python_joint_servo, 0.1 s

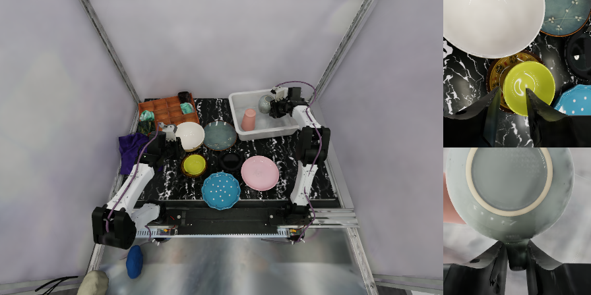R joints -3 124 103 -27 -24 -23, 553 -278 120, 63 38 -67, 50 -86 -1, 17. L joints -10 60 42 -24 11 -11, 282 214 154, 69 -32 -65, -19 -94 27, 28. Camera -178 15 971, 51 0 -86, 0 -100 0
right.servo_j([-0.050, 2.172, 1.799, -0.467, -0.427, -0.409])
right.gripper.move(0.017)
left.servo_j([-0.182, 1.043, 0.731, -0.413, 0.200, -0.192])
left.gripper.move(0.028)

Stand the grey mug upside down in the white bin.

right.servo_j([-0.070, 2.229, 1.807, -0.411, -0.396, -0.456])
right.gripper.move(0.000)
left.servo_j([-0.185, 1.067, 0.697, -0.460, 0.174, -0.171])
